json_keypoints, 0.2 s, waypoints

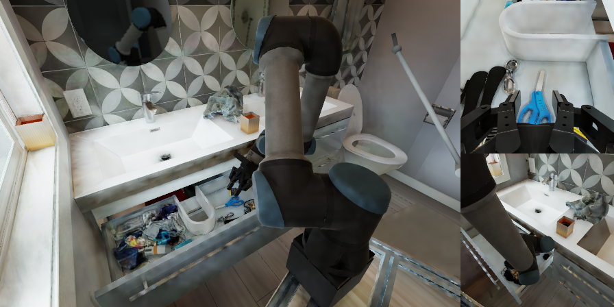R 482 -14 -178, -4 67 -75, 100 5 0, 42. Camera -154 398 522, 71 -44 -55, -53 -85 0
{"arm": {"points": [486.3, -93.4, -88.1, 450.9, -15.1, -177.4, 512.6, -11.9, -177.7]}}

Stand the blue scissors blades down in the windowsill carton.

{"arm": {"points": [487.1, -105.1, -89.8, 451.2, -21.6, -174.0, 512.9, -18.3, -174.4]}}
